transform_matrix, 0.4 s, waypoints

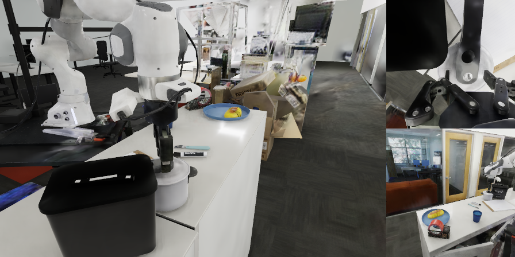R 448 -591 110, -1 2 -100, -20 98 2, 69. Camera 496 -1098 409, 5 92 -38, 100 -5 0
matrix: -0.980 -0.197 -0.013 0.448 -0.198 0.980 0.023 -0.591 0.008 0.025 -1.000 0.110; gripper: 0.069

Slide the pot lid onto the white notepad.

matrix: -0.980 -0.197 -0.001 0.447 -0.197 0.980 0.003 -0.589 0.001 0.003 -1.000 0.099; gripper: 0.068
